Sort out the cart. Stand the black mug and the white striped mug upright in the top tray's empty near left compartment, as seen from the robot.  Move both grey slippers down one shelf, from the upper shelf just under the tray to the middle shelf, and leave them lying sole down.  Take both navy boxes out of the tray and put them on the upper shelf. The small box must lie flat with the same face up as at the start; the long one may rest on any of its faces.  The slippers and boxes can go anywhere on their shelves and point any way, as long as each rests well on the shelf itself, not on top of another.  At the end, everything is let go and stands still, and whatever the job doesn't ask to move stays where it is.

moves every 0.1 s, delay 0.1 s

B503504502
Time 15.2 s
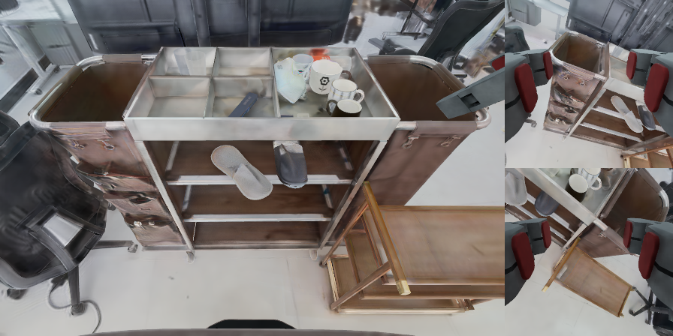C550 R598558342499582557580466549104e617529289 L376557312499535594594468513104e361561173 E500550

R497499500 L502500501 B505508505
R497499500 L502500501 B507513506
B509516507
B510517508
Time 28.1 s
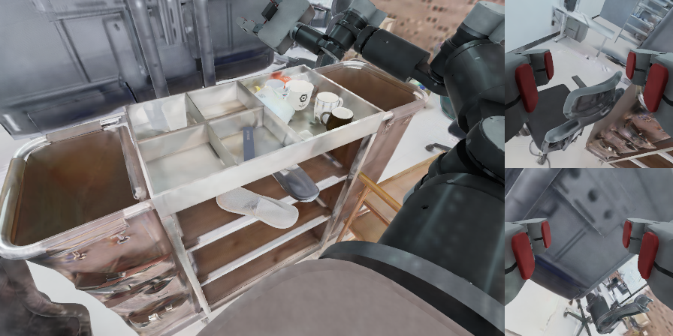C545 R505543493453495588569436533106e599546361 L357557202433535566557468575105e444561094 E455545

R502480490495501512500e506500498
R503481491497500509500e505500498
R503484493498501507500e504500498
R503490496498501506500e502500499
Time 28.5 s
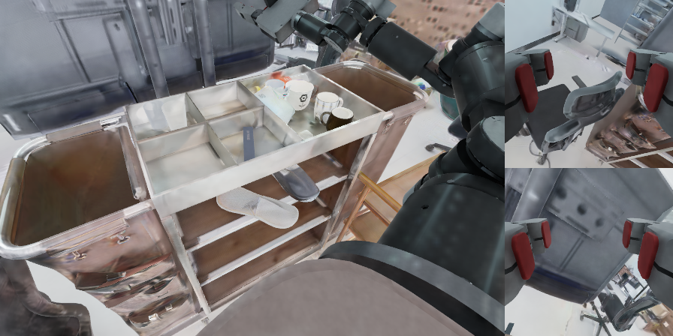C545 R506535489456493589578449535106e601546360 L357557202433535566557468575105e444561094 E455545

R502495497499500503500e502500499
R502498499e501500500
hold
hold
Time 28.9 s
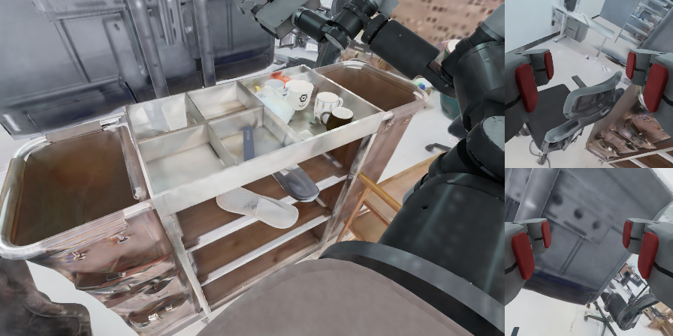C545 R506533488456492589580451535106e602546360 L357557202433535566557468575105e444561094 E455545

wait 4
R506505490497499501500
R512509480494498502500
R522513467489497504500
R528518455486496505500
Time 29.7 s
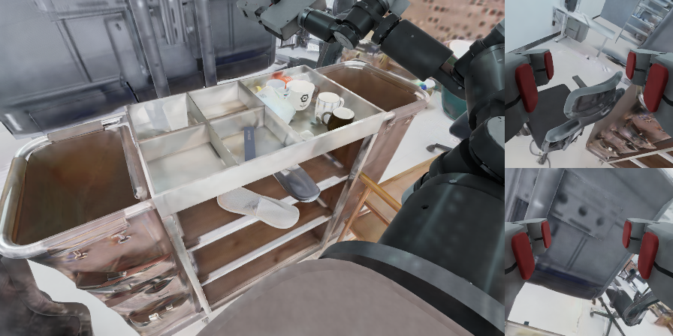C545 R510536482454498589580456541106e608546356 L357557202433535566557468576105e444561094 E455545

R532519451485497505500
R534520451485497504500
R533520451485497504500
R533521451484498503500
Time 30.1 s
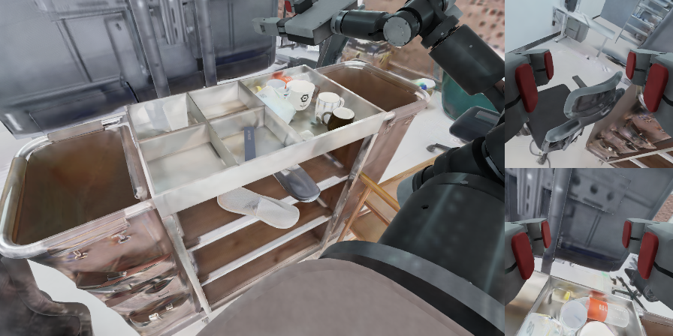C545 R523546461449515584579471553106e624550344 L357557202433535566557468575105e444561094 E455545

R531522450484498502500
R532522451485498501500
R531524451484499500500
R530524452484499499500
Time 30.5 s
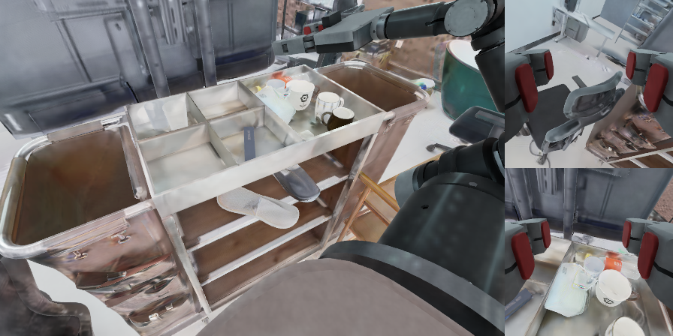C545 R538559436446537575578488561106e633557334 L357557202433535566557468575105e444561094 E455545

R529525452485498497500
R529526452485498495500
R528528452485498493500
R527528454486498492500
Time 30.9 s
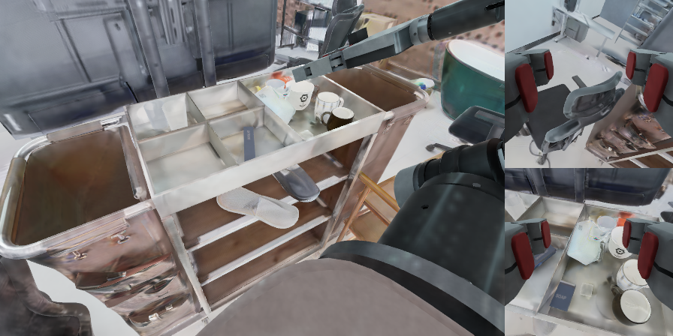C545 R551570414447558563575498566106e634559331 L357557202433535566557468575105e444561094 E455545

R526531455487497491500
R525533456487496490500
R525537457486499492500
R523538459487502495500
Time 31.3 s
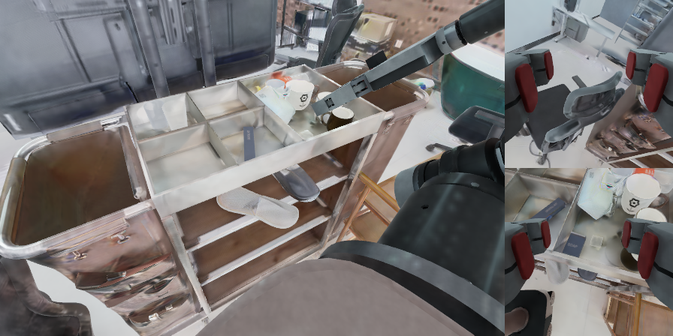C545 R562585395454576547573502568106e635559329 L357557202433535566557468575105e444561094 E455545

R523542461487506499500
R523544463487510502500
R523548466487516506500
R522549469488520511500
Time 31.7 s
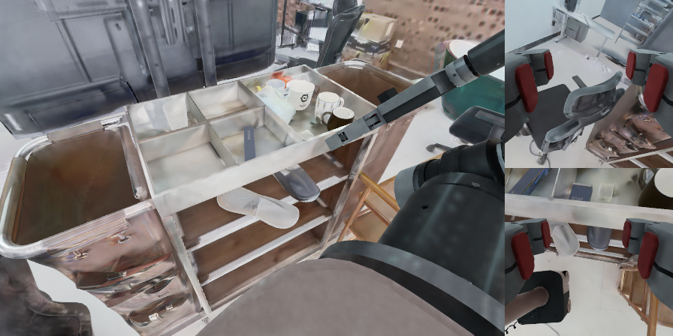C545 R572605378459583537582517554106e637569315 L357557202433535566557468575105e444561094 E455545

R518549471489522515500
R514548475489524518500
R506545477490522522500
R499542478492519525500
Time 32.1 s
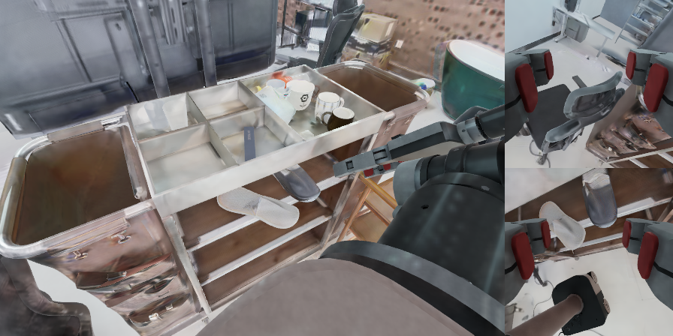C545 R578623368451578539587542525106e632587292 L357557202433535566557468575105e444561094 E455545

R490536481494515528500
R482529484496512529500
R474524488497510531500
R468520492499507532500
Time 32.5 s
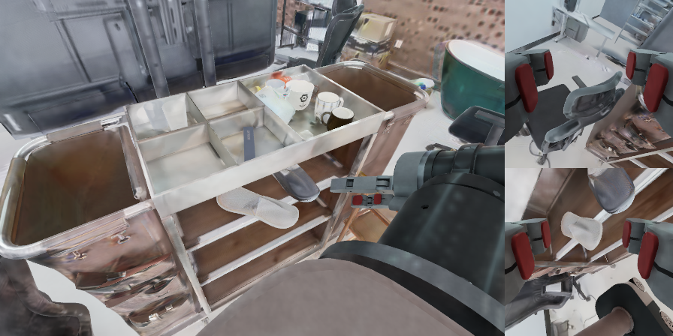C545 R573638361432557546566575505106e610604273 L357557202433535566557468575105e444561094 E455545

R464521495498507531500
R462522499497509530500
R465520501498509525500
R469518502498508521500
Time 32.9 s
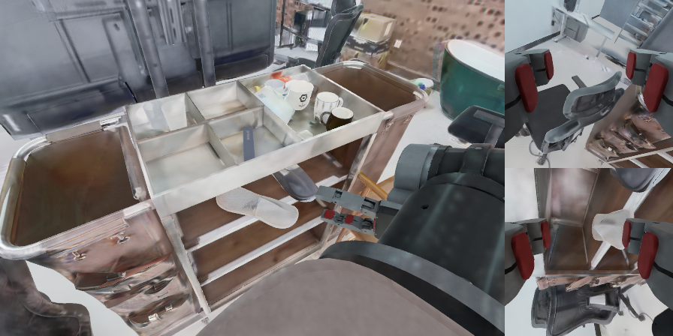C545 R558647359419524554527596498106e594611271 L357557202433535566557468575105e444561094 E455545

R477513502498506514500
R484508502498505509500
R492504501499502505500
R498500501
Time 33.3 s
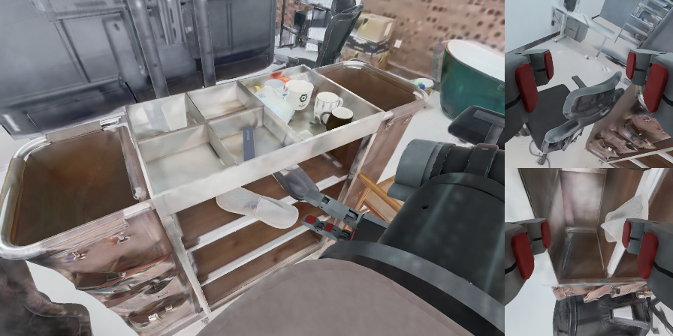C545 R548653360420510560508600494106e586614272 L357557202433535566557468575105e444561094 E455545

hold
hold
R500507500e499507499 L500507500e500508500
R500514500e499514499 L500514500e500515500
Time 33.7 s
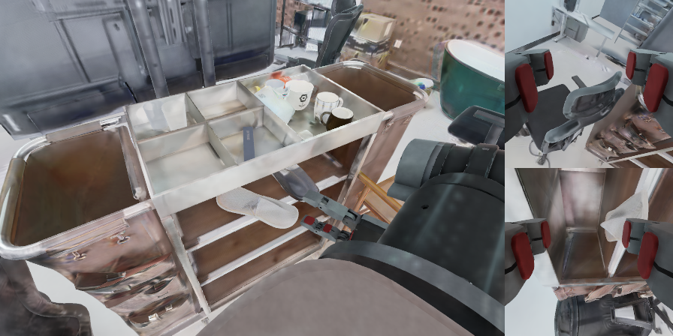C545 R548653360420509560507600494106e586615273 L357558202433535566557468575105e444563094 E455545

R500518500e499517499 L500518499e500518500
R500518500e499517499 L500518500e501518500
R500518500e499517499 L500518500e500518500
R500518500e498517500 L500518500e500518500
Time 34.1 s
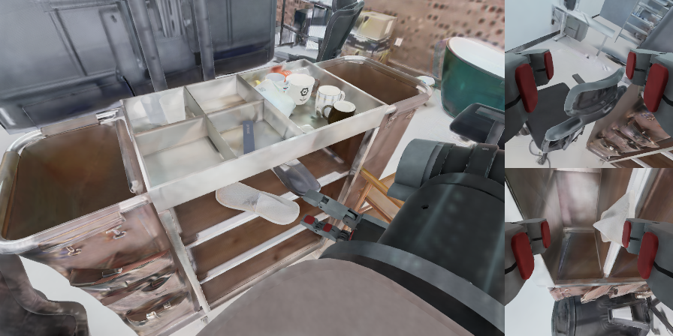C545 R543656360421509560507600494106e581618273 L352561203433535566558468575105e439565095 E455545

R500518500e498517500 L500517500e500518500
R500517500e499516499 L500518499e500518500
R499517500e499517499 L500518499e501518500
R500518500e498517499 L500517500e501517500
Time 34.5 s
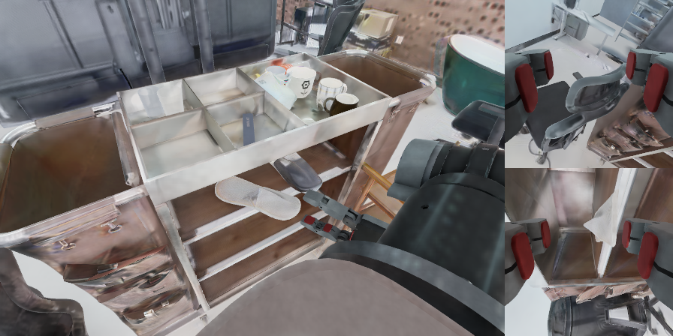C546 R542656358421509561507600494106e579617270 L349560202434535566558468575105e435565093 E455545

R500518500e499517500 L500518500e500517500
R500518500e499517499 L500518500e500518500
R500517500e499517499 L500517500e500517500
R500512500e499511499 L500512500e500512500
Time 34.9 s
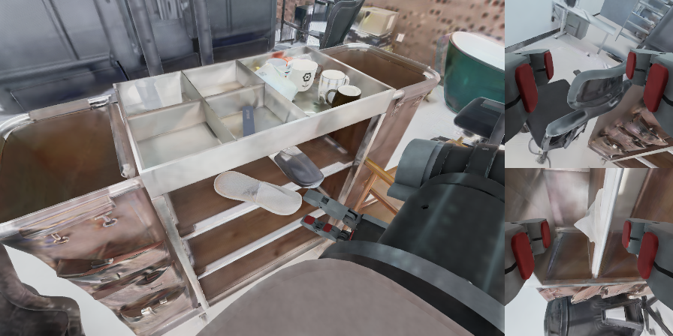C545 R544658361421509560507600494106e581618273 L352563205434535566558468575105e438566096 E455545

R500506500e499505500 L500506500e500506500
R500502500e498502499 L500502499e500503500
R500502501e498503498 L500502499e500503500
R499503500e498504498 L500503500e500503500
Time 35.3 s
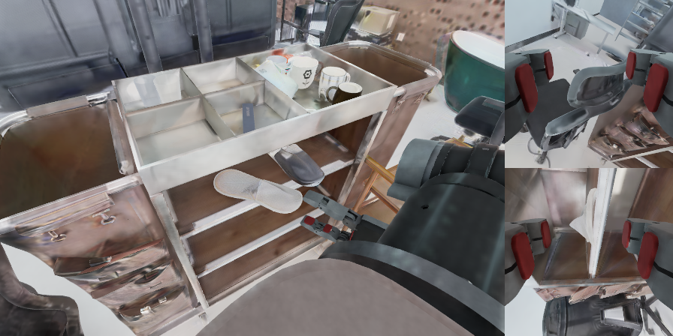C545 R545654360420509559507600494106e584615273 L355558202433535566557467575105e442563094 E455545

R500503500e498505497 L500503500e500502499
R500503501e498505497 L500502500e501502499
R500503501e498506496 L500503500e500502499
R500502500e498507495 L500503500e500502499
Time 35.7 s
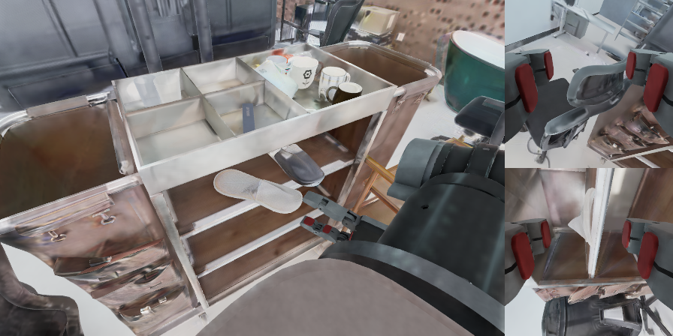C545 R545655360420509559507600494106e584615274 L355559202433535566557468575105e442564094 E455545

R500504500e499505498 L500505500e500504500
R500503500e499502499 L500503499e500503500
R500503500e498503498 L500502499e500503500
R500503500e498504498 L500502500e500502500
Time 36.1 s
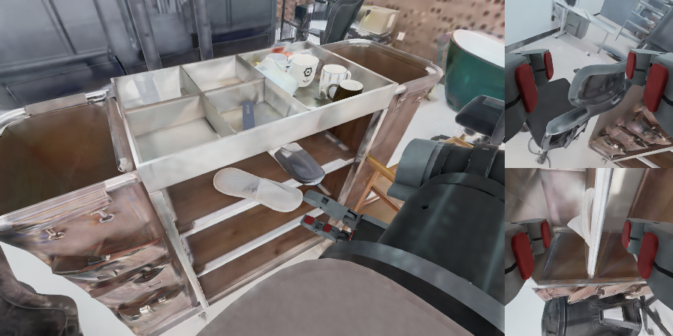C545 R545654360420509559507600494106e584615273 L355558202433535566557468575106e442563094 E455545

R500502500e498505497 L500503500e500502499
Re498504496 L500502500e500501499
Re498504496 Le500500499
Re498504496 Le500500499
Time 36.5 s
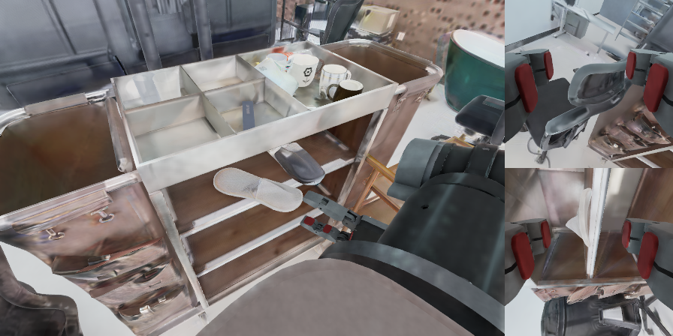C545 R545655360420509559507600494106e583615274 L355559202433535566557467575106e442564094 E455545

Re498504496 Le500500499
Re498504496 Le501500499
Re498504496
Re498504496
Re498504496
Re498504496
R490501508
R481501515501500499500
R474500520
R470500523
R471499522
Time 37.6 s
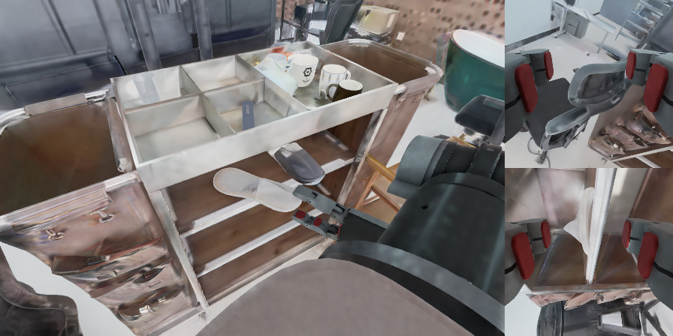C545 R537655367420510560508600495106e578617275 L355559202433535566557468575106e442564094 E455545

R473499520
R478500516
R483500512
R491500506500500500460
